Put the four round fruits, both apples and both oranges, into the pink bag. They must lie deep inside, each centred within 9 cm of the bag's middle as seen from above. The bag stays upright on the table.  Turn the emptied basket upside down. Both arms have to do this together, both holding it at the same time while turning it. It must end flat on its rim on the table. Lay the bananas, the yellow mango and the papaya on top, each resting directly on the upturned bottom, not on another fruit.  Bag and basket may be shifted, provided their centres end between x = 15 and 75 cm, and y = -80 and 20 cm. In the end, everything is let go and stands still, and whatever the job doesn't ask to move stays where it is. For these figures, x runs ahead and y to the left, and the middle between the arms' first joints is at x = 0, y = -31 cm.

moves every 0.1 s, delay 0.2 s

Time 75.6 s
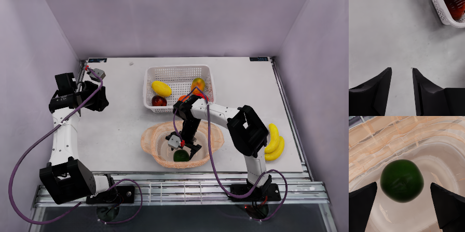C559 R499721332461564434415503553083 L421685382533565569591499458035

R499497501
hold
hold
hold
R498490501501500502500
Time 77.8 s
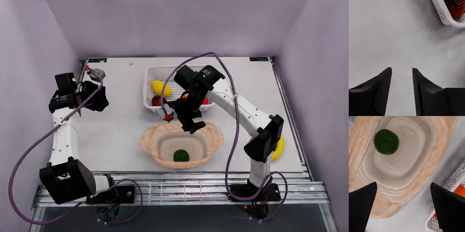C559 R502684351458588478455500589083 L421685382533565569591499458035

R509517542505530487500
R508517543506530488500
R506517545507530490500
R504517546508530491500
R503517547509531492500
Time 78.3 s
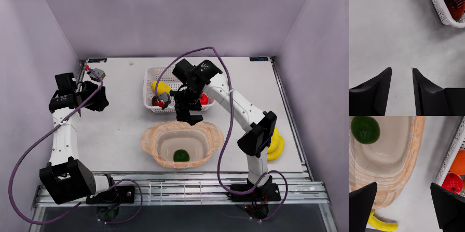C559 R507686362468595494485501599083 L421685382533565569591499458035

R503516548510531493500
R503516549510531494500
R503516549511531495500
R502516549511531496500
R502516549512531496500
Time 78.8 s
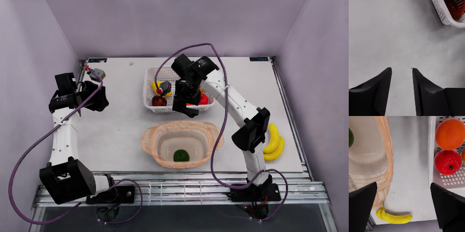C559 R510689373478597510517494598083 L421685382533565569591499458035

R502515549512532498500
R503515549513532498500
R504515548514531500500
R503514549515531501500
R503514549516531502500
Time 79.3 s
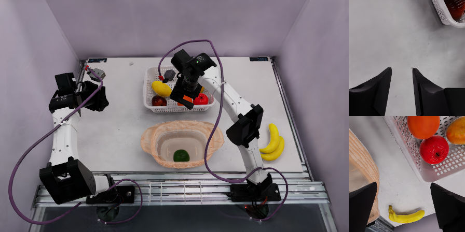C559 R512691385488596524547484587083 L421685382533565569591499458035

R502515550517531502500
R502515550517531503500
R502514551518530504500
R502512551519530505500
R502511551520530505500
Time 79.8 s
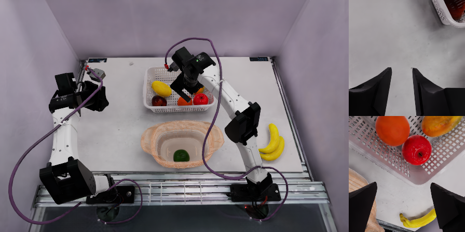C559 R515694396497593538571475565083 L421685382533565569591499458035

R503512551520530506500
R504514551520530506500
R504514551520530507500
R505515550520530507500
R505516549520530507500
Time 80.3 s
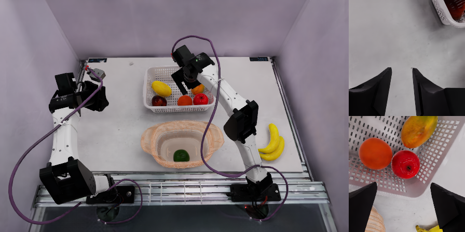C559 R516695407506586551588472537083 L421685382533565569591499458035

R506515549521530507500
R506514549522529508500
R507512549523529509500
R507512547523528509500
R507515543521527508500
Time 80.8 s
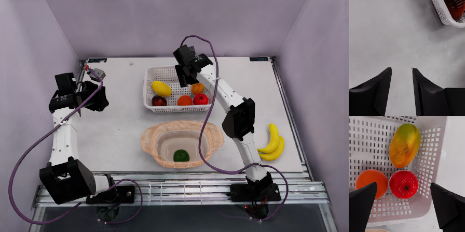C559 R518699418516578561597475506083 L421685382533565569591499458035

R507519537518523506500
R506522531513518503500
R507521526510513501500
R507520524508511500500
R506518523507509500500
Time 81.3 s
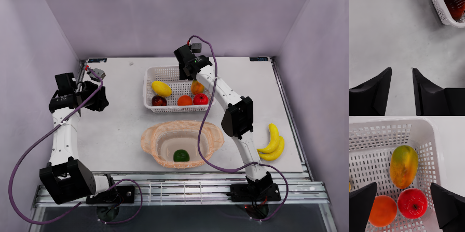C559 R520701427524570568597484481083 L421685382533565569591499458035

R506517522507508499500
R505515523507508499500
R505511522508507499500
R504508520508507500500
R505507517507506499500
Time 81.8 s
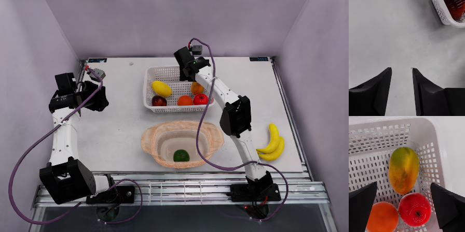C559 R521705429527570566596485478083 L421685382533565569591499458035

R505507516507506499500
R504507516507506499500
R504507516507506499500
R503507514506505499500
R502505511505504499500
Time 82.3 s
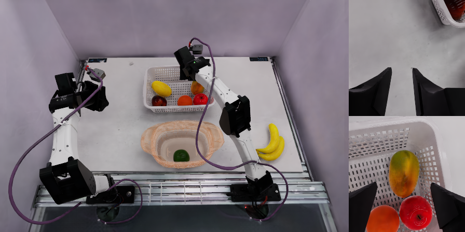C559 R521706431528569567596485475083 L421685382533565569591499458035

R501500507504502500500
R500497504
R500497502
hold
R501500497
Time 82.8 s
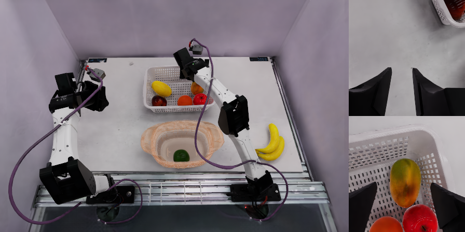C559 R522707434531565570595486471083 L421685382533565569591499458035

R501501497
R501500497
R500498498
R500496498
R500496499
